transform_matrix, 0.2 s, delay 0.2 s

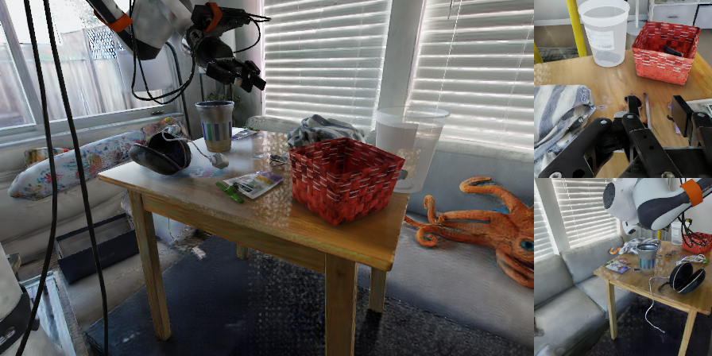R 527 71 173, 9 -90 -43, -100 -9 -2, 38. Camera 102 -429 226, 62 68 -39, 73 -68 -2
matrix: 0.018 -0.996 0.092 0.527 -0.431 -0.091 -0.898 0.071 0.902 -0.023 -0.431 0.173; gripper: 0.038

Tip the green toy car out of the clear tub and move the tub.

matrix: 0.033 -0.995 0.091 0.533 -0.513 -0.095 -0.853 0.003 0.858 -0.019 -0.514 0.175; gripper: 0.026
